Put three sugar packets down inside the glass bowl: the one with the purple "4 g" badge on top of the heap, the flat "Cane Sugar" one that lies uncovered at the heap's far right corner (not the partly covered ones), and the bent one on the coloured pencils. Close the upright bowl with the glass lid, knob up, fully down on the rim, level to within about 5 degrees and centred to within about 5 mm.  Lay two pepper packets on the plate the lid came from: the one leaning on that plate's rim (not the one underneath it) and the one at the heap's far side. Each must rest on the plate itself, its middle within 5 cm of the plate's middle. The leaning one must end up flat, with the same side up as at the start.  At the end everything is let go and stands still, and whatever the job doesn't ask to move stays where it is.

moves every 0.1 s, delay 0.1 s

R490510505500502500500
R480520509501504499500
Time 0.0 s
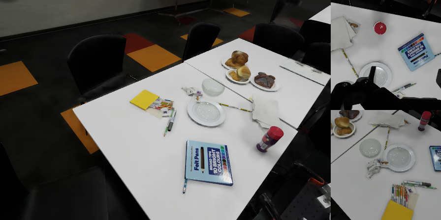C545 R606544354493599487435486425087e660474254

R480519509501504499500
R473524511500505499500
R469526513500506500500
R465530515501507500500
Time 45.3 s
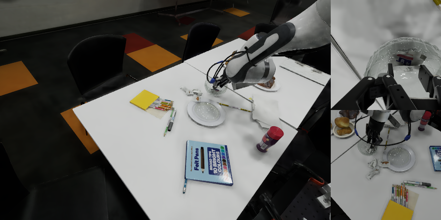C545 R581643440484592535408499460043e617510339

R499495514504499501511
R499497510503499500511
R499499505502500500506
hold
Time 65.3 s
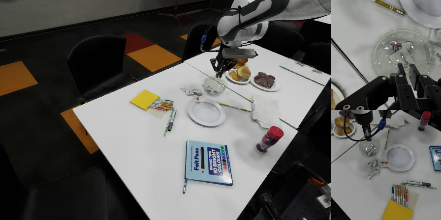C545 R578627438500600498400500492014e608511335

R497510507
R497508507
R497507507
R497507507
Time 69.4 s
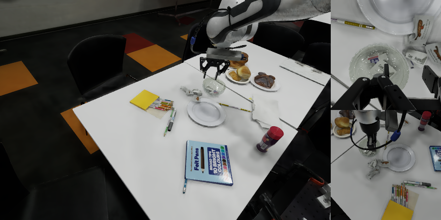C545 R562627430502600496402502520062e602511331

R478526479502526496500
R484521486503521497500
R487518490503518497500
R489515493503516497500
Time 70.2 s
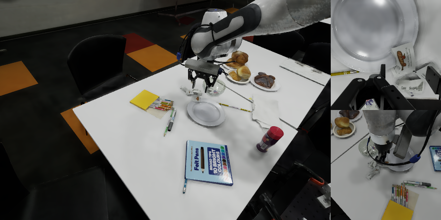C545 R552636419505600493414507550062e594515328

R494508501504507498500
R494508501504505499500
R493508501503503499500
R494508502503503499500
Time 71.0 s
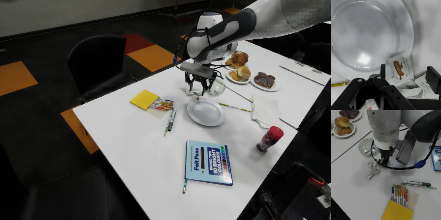C545 R549638417505600493416508553062e592516327

R500504506503502499500
R500504505503502499500
R499503503
R499502501
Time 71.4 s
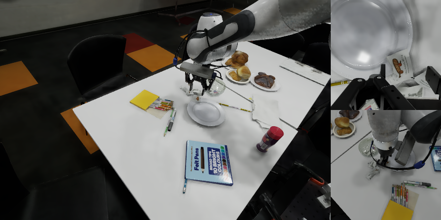C545 R549639419506600496417507555062e591517327

hold
hold
hold
hold
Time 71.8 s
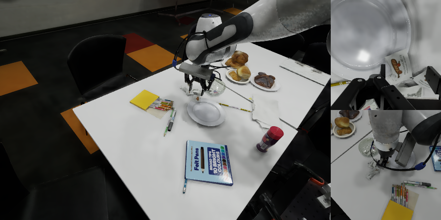C545 R549640419506600496417507555062e591517326

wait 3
R501508498
R501516497
R502522496
R502524496
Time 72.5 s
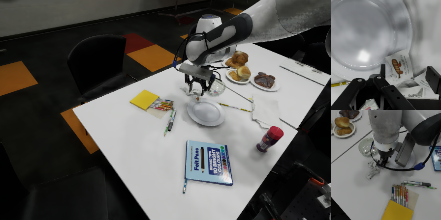C545 R549642419506600496417507556062e590518327

R501521495
R500517496
R499511496
R499509496
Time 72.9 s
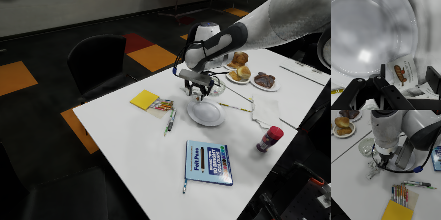C545 R550648418507600496417508556062e590521327

R499509496
R500510496
R501511495
R500508496
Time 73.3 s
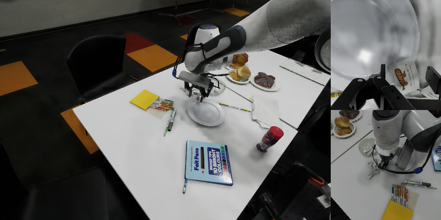C545 R550650418507600497417508556062e589522328

R500506496
R499503497
R499502497
R499501497
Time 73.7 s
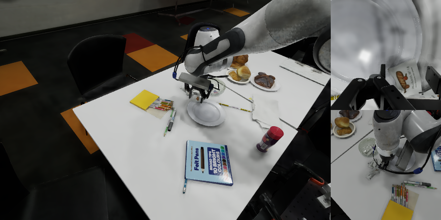C545 R550651417507600497417508556062e589522328

R499501497
R499501497
R500500498
hold
hold
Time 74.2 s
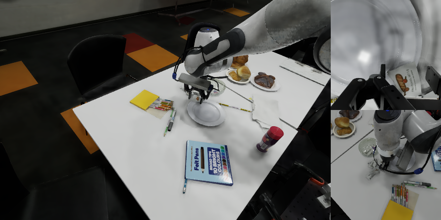C545 R550652417506600496417507556062e589522328

R501498499
R500498499
R500498499
R500498499
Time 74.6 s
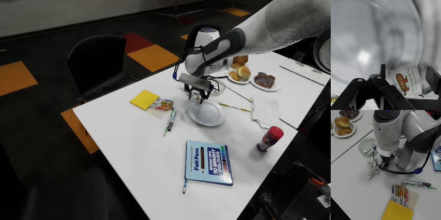C545 R550651417506600496417507555062e590522328

R500498499
hold
hold
hold
hold
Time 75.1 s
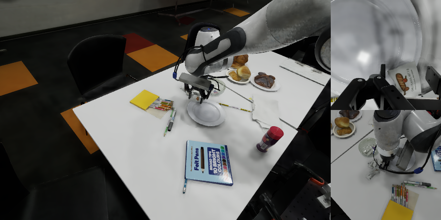C545 R550651417506600496417507555062e590522328

hold
R501500500499500499460
R500500500499500499460
R500500500499500499460
R500500500499500499460
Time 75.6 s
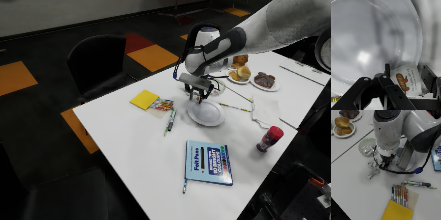C545 R550651417506600496417507555043e590522328

R500500500499500499460
R500500500499500500460
R500500501500500500460
hold
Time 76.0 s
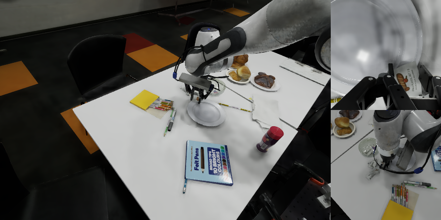C545 R550651416506600495417507555042e590522328

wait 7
R500497500
R500493500
R500493500
R501494500
R503494497
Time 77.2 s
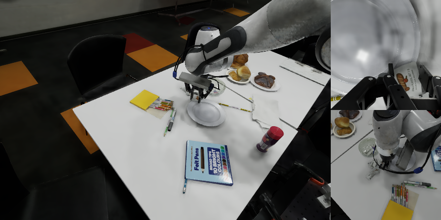C545 R550650417505600496417507555042e590521328

R506495494
R510494490
R513493486
R514486484
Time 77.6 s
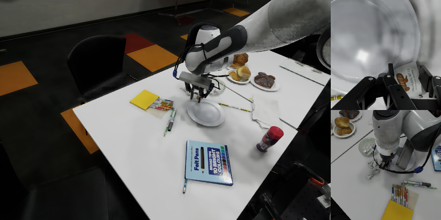C545 R551650416506600495417507555042e590520328

R514478484
R516479481501492501490
R519482477502485501490
R522489474503480502490
